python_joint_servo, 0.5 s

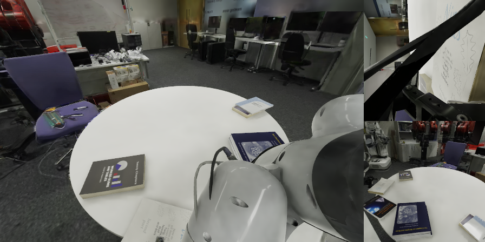R joints 41 84 51 -76 -105 54 65, 366 445 34, 69 -69 -21, -13 17 -98, 87. Camera 228 464 562, 63 -50 -60, -64 -77 -3
arm.servo_j([0.712, 1.472, 0.888, -1.324, -1.829, 0.938, 1.136])
arm.gripper.move(0.087)

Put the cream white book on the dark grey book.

arm.servo_j([0.738, 1.447, 0.867, -1.325, -1.807, 0.959, 1.145])
arm.gripper.move(0.055)
